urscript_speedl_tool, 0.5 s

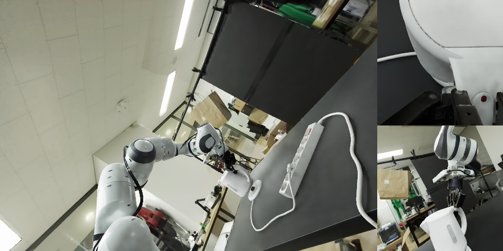R 248 176 1143, -28 84 46, 87 3 49, 19. Camera 345, 29 -17 94, 51 86 0

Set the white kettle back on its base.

speedl(in_tool([0.000, -0.001, -0.001, 0.00, 0.00, 0.00]), a=5)
rq_move(255)
